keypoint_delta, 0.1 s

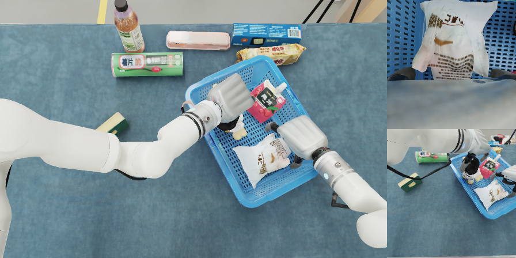R 249 784 171, -24 96 -14, -53 -1 85, 103, tips -16 70 139, -26 164 139, -30 80 95, -44 83 74, -59 83 63. L 93 698 241, -1 100 0, 83 1 56, 101, tips 0 70 139, 9 163 144, 25 82 91, 38 85 75, 54 87 61. Camera 841, 2 96 27, 100 -2 0

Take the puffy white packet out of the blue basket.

R500507499498500504503499497t500499500i500500500 L500500500
